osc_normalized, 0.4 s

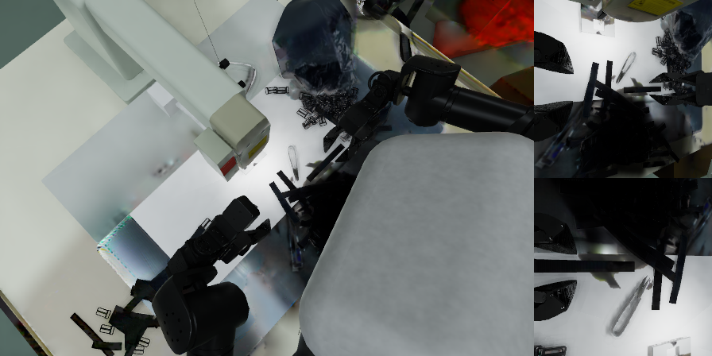R 247 -281 12, 1 49 -87, 100 -2 0, 33. L 262 -8 129, -4 -64 -77, -100 6 0, 34. Camera 176 59 916, 17 -18 -97, -72 -69 0

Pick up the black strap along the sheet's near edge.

[-0.004, 0.002, 0.007, 0.000, 0.000, 0.000, 1.00, 0.000, 0.000, 0.000, 0.000, 0.000, 0.000, 0.29]
